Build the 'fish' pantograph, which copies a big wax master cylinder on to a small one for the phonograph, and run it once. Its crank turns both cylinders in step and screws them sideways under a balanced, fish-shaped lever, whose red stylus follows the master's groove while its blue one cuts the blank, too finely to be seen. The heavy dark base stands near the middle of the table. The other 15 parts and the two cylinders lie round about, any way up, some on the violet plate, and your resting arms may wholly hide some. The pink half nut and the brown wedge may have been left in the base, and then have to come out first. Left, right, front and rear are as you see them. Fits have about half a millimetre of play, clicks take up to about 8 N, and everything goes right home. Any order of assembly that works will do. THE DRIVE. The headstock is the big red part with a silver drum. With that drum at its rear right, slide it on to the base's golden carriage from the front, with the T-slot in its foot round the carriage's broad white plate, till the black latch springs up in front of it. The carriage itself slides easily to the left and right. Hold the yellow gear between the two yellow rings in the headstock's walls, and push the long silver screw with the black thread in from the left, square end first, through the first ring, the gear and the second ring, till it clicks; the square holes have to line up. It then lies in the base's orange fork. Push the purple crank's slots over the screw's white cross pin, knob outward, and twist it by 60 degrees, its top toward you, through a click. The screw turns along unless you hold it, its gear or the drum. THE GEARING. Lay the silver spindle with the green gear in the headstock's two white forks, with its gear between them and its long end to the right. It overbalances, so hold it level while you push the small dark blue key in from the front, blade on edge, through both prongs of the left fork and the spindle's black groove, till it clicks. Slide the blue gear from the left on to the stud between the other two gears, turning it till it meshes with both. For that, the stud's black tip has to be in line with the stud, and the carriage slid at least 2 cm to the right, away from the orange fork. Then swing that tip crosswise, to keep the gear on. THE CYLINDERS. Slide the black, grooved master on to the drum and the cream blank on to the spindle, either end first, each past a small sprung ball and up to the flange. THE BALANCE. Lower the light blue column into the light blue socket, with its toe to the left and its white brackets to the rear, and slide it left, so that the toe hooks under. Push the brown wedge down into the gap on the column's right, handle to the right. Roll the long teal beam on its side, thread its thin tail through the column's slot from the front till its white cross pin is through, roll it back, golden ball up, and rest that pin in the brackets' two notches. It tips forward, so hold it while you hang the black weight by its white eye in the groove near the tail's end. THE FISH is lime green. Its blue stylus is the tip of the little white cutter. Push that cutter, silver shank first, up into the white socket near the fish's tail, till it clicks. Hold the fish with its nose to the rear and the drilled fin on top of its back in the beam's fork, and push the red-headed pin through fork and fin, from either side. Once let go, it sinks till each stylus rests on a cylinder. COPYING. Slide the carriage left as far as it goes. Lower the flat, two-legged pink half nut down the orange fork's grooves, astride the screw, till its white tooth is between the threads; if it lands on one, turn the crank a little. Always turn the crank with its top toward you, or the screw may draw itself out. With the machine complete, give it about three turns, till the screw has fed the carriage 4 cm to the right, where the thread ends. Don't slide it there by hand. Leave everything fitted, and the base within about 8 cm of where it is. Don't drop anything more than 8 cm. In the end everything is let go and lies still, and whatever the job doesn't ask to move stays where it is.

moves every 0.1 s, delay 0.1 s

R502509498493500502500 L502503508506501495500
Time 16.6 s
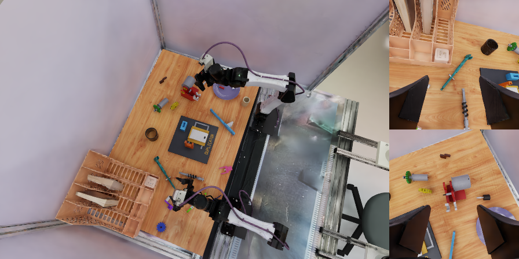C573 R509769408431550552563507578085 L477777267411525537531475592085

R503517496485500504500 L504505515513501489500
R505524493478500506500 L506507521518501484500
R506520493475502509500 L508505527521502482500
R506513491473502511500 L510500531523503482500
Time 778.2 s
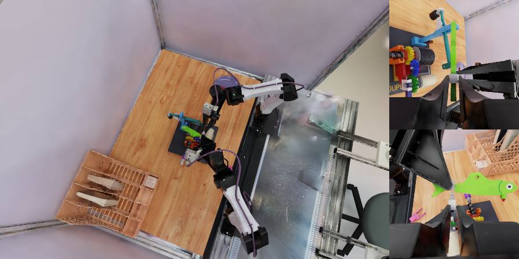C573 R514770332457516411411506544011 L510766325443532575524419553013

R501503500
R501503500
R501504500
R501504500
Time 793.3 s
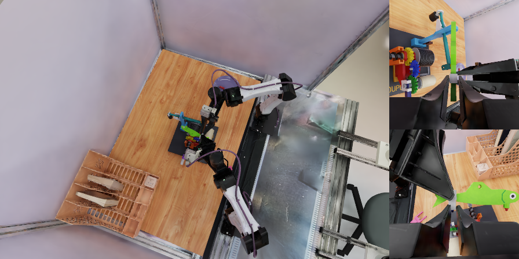C573 R513767328457516411410506544011 L509764325442531575524419553013

R500493500 L506510499497502498490
R500494500 L506511499496502498490
R500495500 L506512499496502498490
R500495500 L505514500495502498490
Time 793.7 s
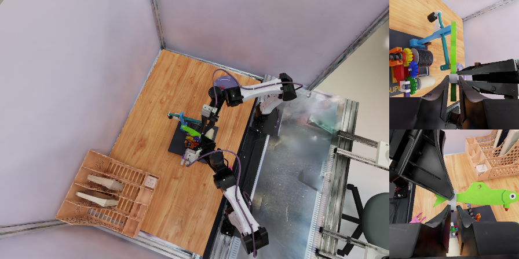C573 R513767328457515411410505544011 L509764325442530576525418552013

R500496499 L505514499495502498490
R500496499 L505514499495502497490
R500496499 L505513499496502498490
R500496499 L505514499495502498490
R500497499 L505514499495502498490
R500497499 L505514499495502498490
R499497499 L505513498495502498490
R499497499 L505513498495502498490
R499497499 L505514498495502498490
L505514499495502497490
L505514499495502497490
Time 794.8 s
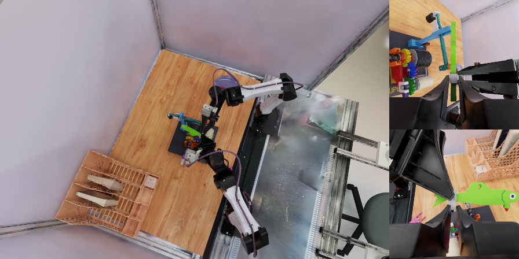C573 R513766328457515411410504544011 L509763325442529576525418551013

L505515498495502497490
L505514498495502497490
L505514498495502497490
R499500501 L503514499496501498490
R498499502 L501513499496500498490
R498499502 L501513499496500498490
R498499502 L502515498495500498490
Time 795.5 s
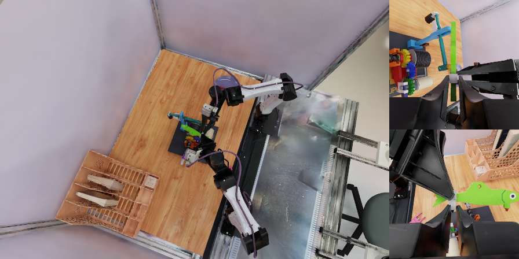C573 R513765328457515411410504544011 L509762325442528576526417550013

R498500502 L502516498495500498490
R498501502 L502516498495500498490
R499501502 L502517498494500497490
R499502502 L502517498494500497490
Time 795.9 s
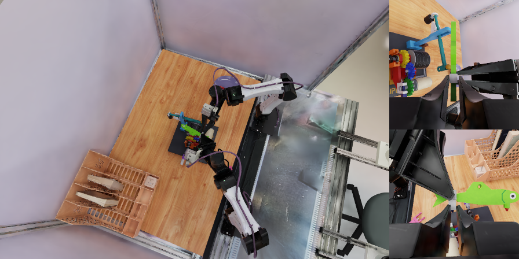C573 R513765329457515411410503544011 L509762325442527577526417550013

R499502502 L502517498494500497490
R499502502 L502517498495500498490
R499502502 L502517498495500498490
R499502502 L502517498494500497490
R499502501 L502517498494500497490
R499502501 L502518498494500497490
R499502501 L502517498494500497490
R499500501 L502517498495500498490
R499498502500500500490 L502517498494500497490
R499498501 L502517498494500497490
L502518498494500497490
R499501500500500500514 L502519497494500497490
R499501500500500500509 L502519497494500497490
